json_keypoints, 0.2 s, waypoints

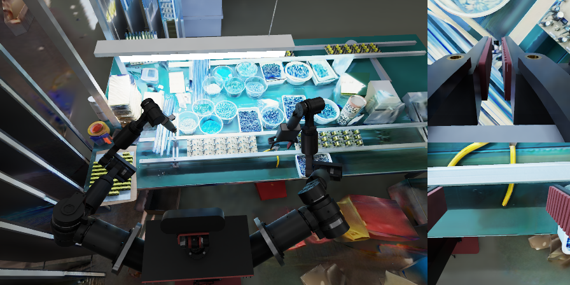R 454 -432 138, 3 1 -100, -1 -100 -1, 86. L 584 143 158, 25 -16 -96, -75 -66 -9, 9. Camera -151 -43 1285, 50 -3 -87, -5 -100 0
{"right": {"points": [450.3, -433.1, 258.1, 454.6, -378.8, 138.9, 453.1, -484.4, 137.5]}, "left": {"points": [553.6, 162.3, 272.6, 572.7, 133.9, 156.7, 594.3, 153.0, 159.2]}}

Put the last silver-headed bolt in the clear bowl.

{"right": {"points": [450.4, -433.2, 258.2, 454.7, -379.0, 138.9, 453.2, -484.6, 137.6]}, "left": {"points": [600.5, 128.6, 245.7, 623.8, 103.1, 130.3, 638.7, 116.3, 132.1]}}
